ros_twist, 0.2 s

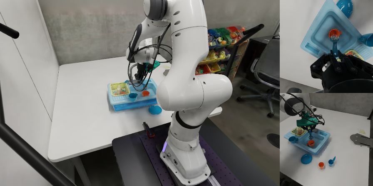R 610 -43 166, 11 7 -99, -55 83 0, 27. Camera -328 317 796, 75 -29 -59, -36 -93 0

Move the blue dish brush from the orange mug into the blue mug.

twist: {linear: {x: -0.050, y: 0.080, z: 0.141}, angular: {x: 0.00, y: -0.11, z: -0.24}}
gripper: {position: 0.001}
